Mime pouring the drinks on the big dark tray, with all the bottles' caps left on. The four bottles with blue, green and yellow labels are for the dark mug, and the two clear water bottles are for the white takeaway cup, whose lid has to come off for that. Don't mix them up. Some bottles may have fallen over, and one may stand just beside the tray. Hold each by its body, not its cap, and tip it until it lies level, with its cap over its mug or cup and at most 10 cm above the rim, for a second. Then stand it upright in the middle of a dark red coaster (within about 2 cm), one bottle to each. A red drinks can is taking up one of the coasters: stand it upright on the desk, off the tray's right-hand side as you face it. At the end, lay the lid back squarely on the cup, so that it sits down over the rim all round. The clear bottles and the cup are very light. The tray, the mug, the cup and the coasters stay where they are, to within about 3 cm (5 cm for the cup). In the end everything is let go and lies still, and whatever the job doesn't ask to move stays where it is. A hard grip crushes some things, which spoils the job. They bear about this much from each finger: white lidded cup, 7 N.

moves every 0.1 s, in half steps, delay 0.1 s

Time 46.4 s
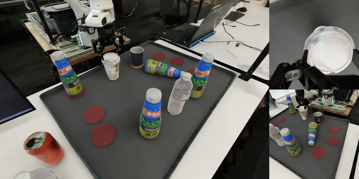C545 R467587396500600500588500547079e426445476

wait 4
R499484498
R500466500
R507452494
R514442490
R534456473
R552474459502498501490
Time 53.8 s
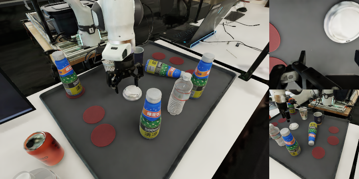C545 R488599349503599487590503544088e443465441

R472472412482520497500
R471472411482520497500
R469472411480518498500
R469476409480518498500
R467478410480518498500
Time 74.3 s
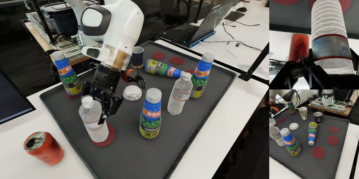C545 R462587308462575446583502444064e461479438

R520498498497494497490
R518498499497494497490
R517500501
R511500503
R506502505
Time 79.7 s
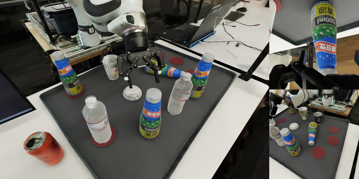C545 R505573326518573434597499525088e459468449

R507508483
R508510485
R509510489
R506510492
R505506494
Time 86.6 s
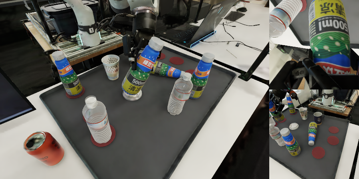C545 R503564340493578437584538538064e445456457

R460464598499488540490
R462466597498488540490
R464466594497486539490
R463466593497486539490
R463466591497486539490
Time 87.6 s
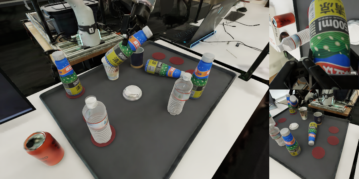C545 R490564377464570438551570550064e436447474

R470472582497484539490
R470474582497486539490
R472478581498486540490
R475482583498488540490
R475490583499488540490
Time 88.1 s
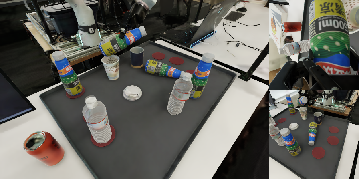C545 R484565394453560435526580554064e435446479

R478496580499488538490
R487492554500490527490
R492500544499492525490
R494506535499494523490
R495510533499494523490
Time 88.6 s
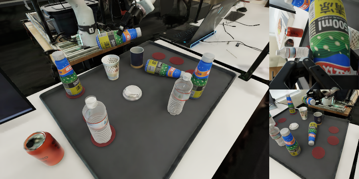C545 R478568408445550433505582557064e438446482

R503506524497494518490
R506506519496496516490
R509502516497496511490
R510502514497498511490
R510500514497498509490
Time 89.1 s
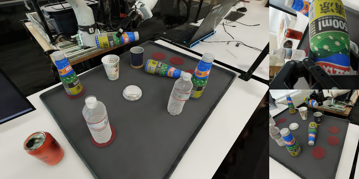C545 R476572413442544431494582557064e443448481

R512498511496498507490
R514498511496498507490
R514498511496498507490
R514498511495498506490
R516494506
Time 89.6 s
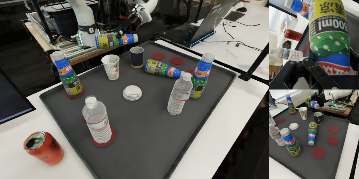C545 R474575416441541430488581558064e446449480

R518490503
R518486499
R518484499
R518484499
R518484499
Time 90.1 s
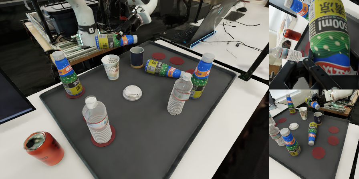C545 R474576417441540430486580558064e447450480

R518486499
R514490498
R508494498
hold
hold
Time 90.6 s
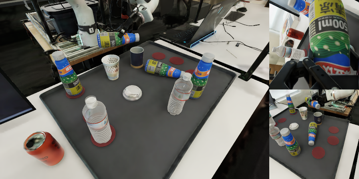C545 R477574417441539429486582556064e447450480

R498502499
R498502499
R498502499
R498502499
R498502499
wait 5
R513474515500504487490
R524446530498508473490
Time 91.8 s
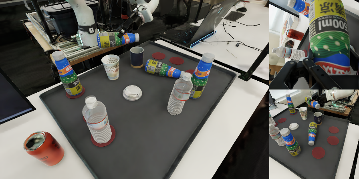C545 R476574417441539430487582556064e446449481

R539428545496510459490
R549418552496512451490
R558430556494512445490
R567446557495512443490
R579466556495510443490
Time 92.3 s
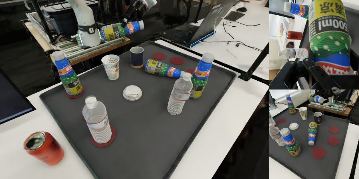C545 R484563425445550433512584553064e437446486

R585478554495512443490
R590488550495512443490
R594492549497512442490
R595496546497512442490
R595496546497512442490
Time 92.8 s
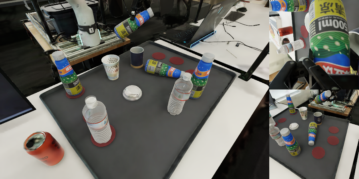C545 R499560434459564435545576547064e431445490

R595500545497514442490
R595502545497514442490
R597506544498514444490
R596510542496512445490
R599518537496512445490
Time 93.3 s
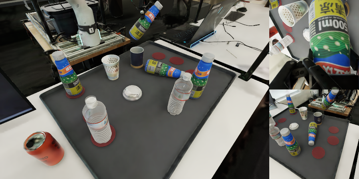C545 R515560441477574437573556539064e431445491

R600526533494512445490
R596542521494512445490
R592554514494510445490
R583568504494510445490
R575578500496510445490
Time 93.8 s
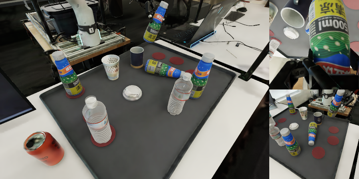C545 R531566446497575434592528528064e436446489

R558582497498510451490
R543580496501508460490
R530570497501504468490
R521558500502500480490
R517546501503498489490
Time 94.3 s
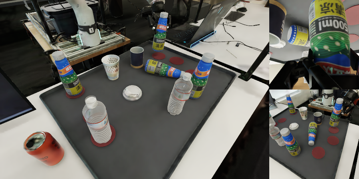C545 R538579445511572431598504520064e446449485

R515538502502496493490
R515530502503494495490
R515528502503494497490
R513520502503494497490
R515520502503492497490
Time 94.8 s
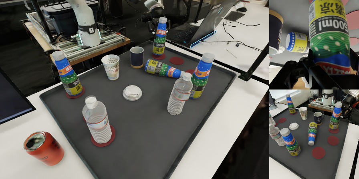C545 R538585445512571431598501518064e451451483

R513520500503492497490
R513524500503492497490
R511520501504494499490
R511516503504494499490
R513510502502494499490
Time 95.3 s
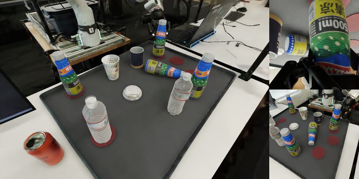C545 R538587445512571431598501518064e453452482

R513506502501494498490
R511506503501494498490
R509504503501492498490
R507506504502494499490
R505504503
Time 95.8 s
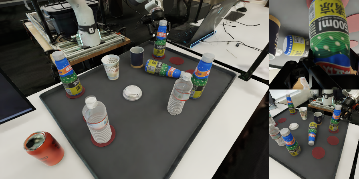C545 R540588445514572432598500520064e454452482

R503502503
R501500504
hold
hold
hold
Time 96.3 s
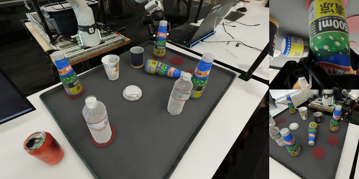C545 R540588446515572432598500521064e454452482

hold
hold
R500498500500500500525
R500498500500500500525
R500498500500500500525
R500498500500500500518
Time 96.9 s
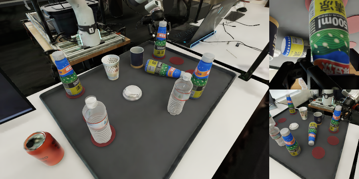C545 R540588446515572432598500521075e454452482

R498500501500500500509
hold
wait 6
R491466532
R484430565
R484408563506494507500
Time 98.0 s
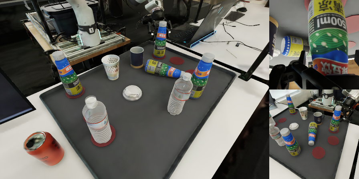C545 R541587447515572433598499521088e453452483

R482392545508488512500
R486412489513482521500
R495440447520478525500
R501470420526474530500
R507490404530472531500
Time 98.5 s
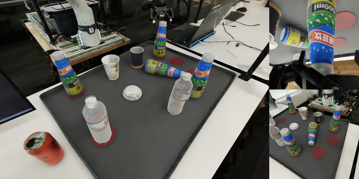C545 R541572451515578439595506531088e441447487

R513498404531470533500
R520500408531468533500
R528504412533468532500
R532510413533466534500
R534516412533466534500
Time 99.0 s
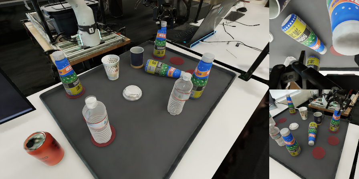C545 R542569433508590457585517550088e440447482

R531520409534466536500
R527524410534466538500
R528528412534466538500
R529534416536466537500
R528542420536468537500
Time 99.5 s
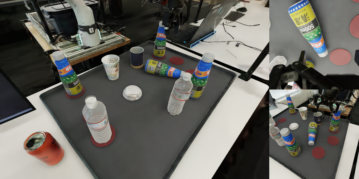C545 R545570415496597474568521570088e449452472

R527556429539468538500
R525568436541468538500
R523578451539470534500
R523576464536474531500
R520570475533478526500
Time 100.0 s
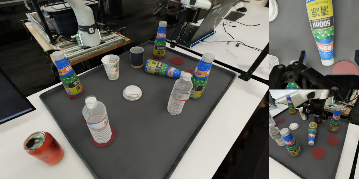C545 R546578401478597489547521586088e463464460

R520548490526486517500
R515538500522492510500
R508530506517494507500
R500528508516496506500
R497526511514498506500
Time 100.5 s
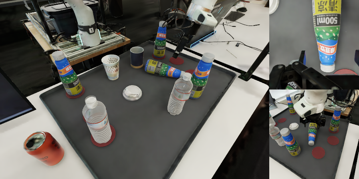C545 R548587397470595494537517591088e470475453

R495526510514500506500
R495526510514500506500
R495526510514500504500
R495524510514500504500
R495520512512500505500
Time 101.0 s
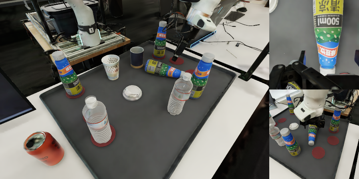C545 R547590396468595496535516592088e472477452

R498514513511500503500
R500510513511500503500
R500506513511500503500
R500506513511502501500
R500506513509502503500
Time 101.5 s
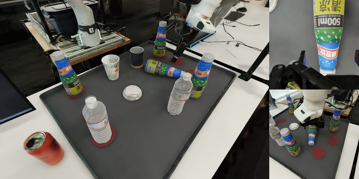C545 R547592396467594497534515593088e472478451

R499508511509502502500
R502506508506502500500
R501504504
hold
hold
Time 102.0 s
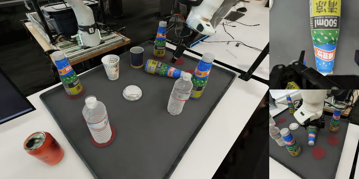C545 R547593398466594501535512593088e472479450

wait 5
R490526501
R482554501
R475574501
R480568498
R481564493
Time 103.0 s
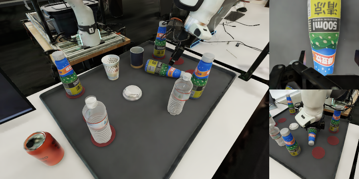C545 R544598399465594503535510593088e473481449

R485554492494500495500
R486546489493500496500
R487540491493500496500
R489536491493500496500
R489532491493500496500
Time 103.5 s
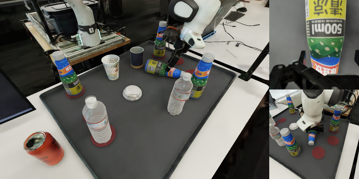C545 R542607399466594504535509593088e473483448

R490528488493500498500
R490528488493500498500
R492528488493500498500
R492526488491498497500
R495520489491498497500
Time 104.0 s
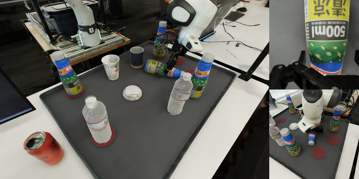C545 R541610400466594504536509593088e474484447

R495514489491498498500
R497510489491500498500
R496508487491500498500
R496508487491500498500
R495508491493500498500
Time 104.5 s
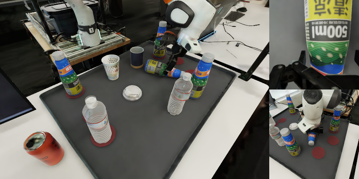C545 R540612399466594503535509593088e474484447

R496504495
hold
hold
R501494502
R501494502
